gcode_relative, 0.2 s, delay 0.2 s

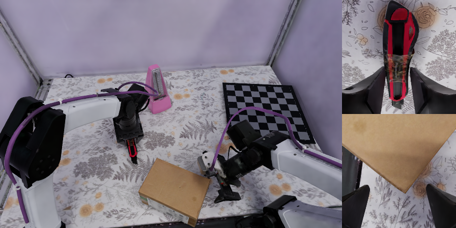R 123 -145 60, -13 72 -68, 98 17 0, 84. L 330 111 36, 32 10 -94, 21 -98 -4, 34. Camera -125 -4 717, 64 -5 -77, -8 -100 -1

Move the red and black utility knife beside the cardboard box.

T2 G91 G1 X-4.0 Y-22.1 Z1.0 A-0.1 B0.2 C-14.5 S0.0
